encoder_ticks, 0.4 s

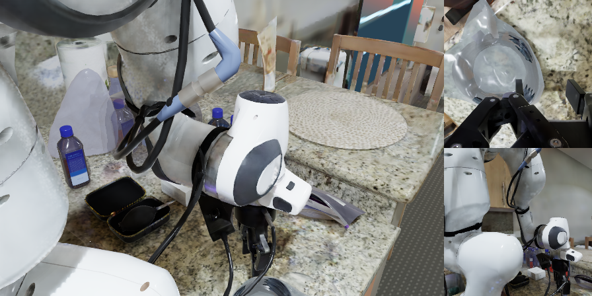R joints 24 -11 -29 -163 -11 153 45, 360 -15 86, 0 0 -100, 62 78 0, 52. Camera -96 -276 659, 69 50 -52, 59 -81 0
2320,1923,1718,193,1922,3794,2558,52

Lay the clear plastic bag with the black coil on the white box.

2324,1936,1710,197,1928,3804,2543,53
